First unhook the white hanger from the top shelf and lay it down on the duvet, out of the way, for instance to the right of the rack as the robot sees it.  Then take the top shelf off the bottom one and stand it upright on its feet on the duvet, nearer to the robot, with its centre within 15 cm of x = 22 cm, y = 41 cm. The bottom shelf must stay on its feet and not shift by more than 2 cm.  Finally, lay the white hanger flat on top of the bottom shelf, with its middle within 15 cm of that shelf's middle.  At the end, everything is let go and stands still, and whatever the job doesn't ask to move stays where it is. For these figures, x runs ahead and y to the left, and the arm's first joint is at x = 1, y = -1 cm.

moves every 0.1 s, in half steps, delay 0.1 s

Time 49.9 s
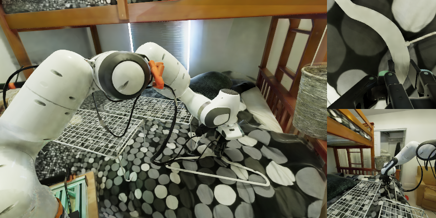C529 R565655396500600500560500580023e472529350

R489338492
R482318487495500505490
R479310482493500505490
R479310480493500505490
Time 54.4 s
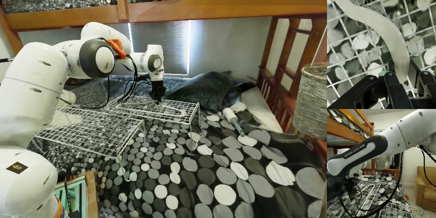C529 R488618479499600501567500575022e440524372

R497500495
R497498493
R499498496
hold
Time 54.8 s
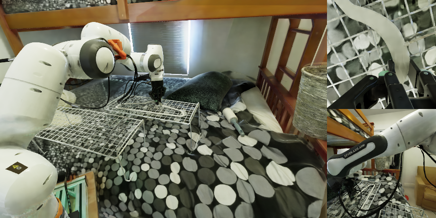C529 R488619479498600500567501575022e440524372

hold
hold
hold
R498500500500500500532
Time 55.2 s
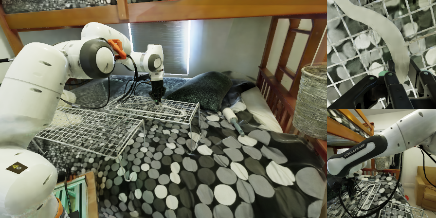C529 R488618479498600500567501575022e440524372

R498500500500500500532
R498500500500500500532
R500500500500500500525
R500500500500500500517
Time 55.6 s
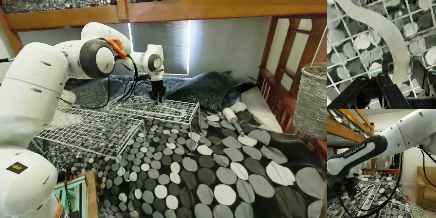C529 R488618479498600500567501575038e440524372

R500500498500500500508
hold
hold
hold
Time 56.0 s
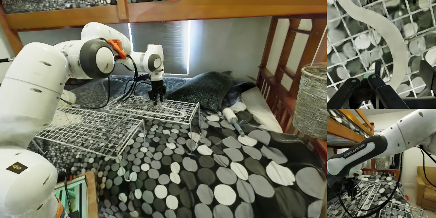C529 R488618479498600500567501575055e440524372

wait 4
R500482500
R500462500
R498428498
R498400498
R494378485500500500533
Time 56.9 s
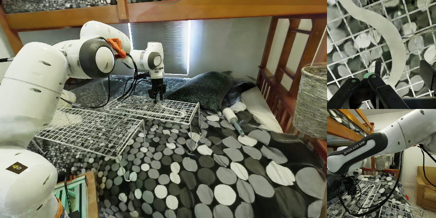C529 R488614479498600500566501575055e440523371

R490366474500500500533
R482368450498500500531
R473374431498500500522
R469392420498500500514
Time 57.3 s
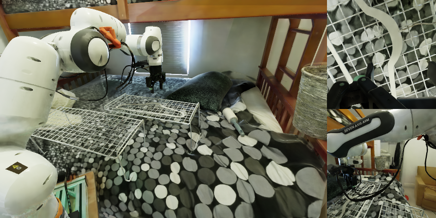C529 R487595476498600500566501575078e438516366

R466408413498500500506
R467434421
R469452432
R476476451
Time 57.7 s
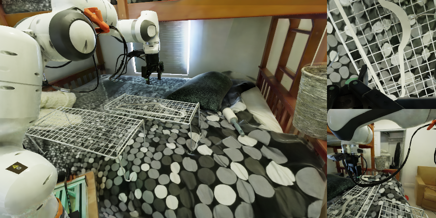C529 R484581468498600500566501575088e435508359

R481494466
R486504477
R488506486
R491506490
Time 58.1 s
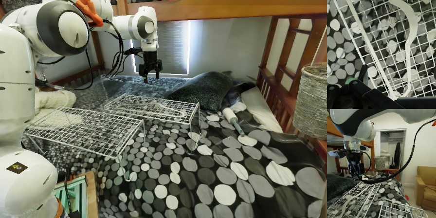C529 R482578463498600499566502575088e434504355

R491502490
R493500493
R497498495
hold
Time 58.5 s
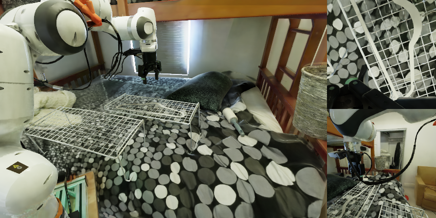C529 R481578462497600498566503575088e433503354

R504500503
R505502505
R503502505
R501502504
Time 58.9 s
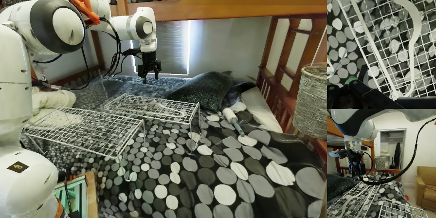C529 R481578462498600499566502575088e432502353

R501502504
R501500504
hold
hold
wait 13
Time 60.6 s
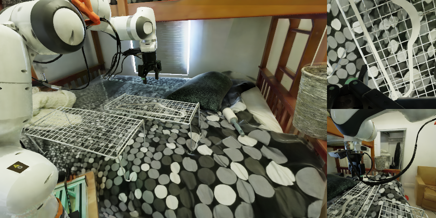C529 R481578462498600500566501575088e433502353

hold
hold
hold
hold
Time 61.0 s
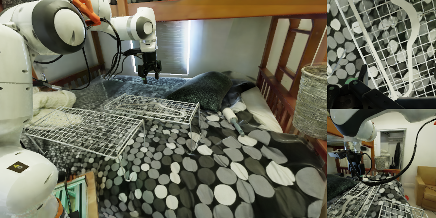C529 R481578463498600500566501575088e433502353

hold
hold
hold
hold
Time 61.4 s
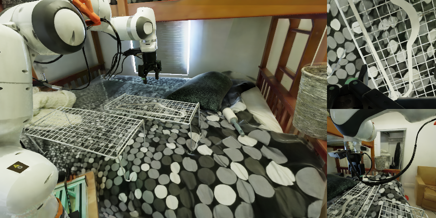C529 R481578463498600500566501575088e433502353

done
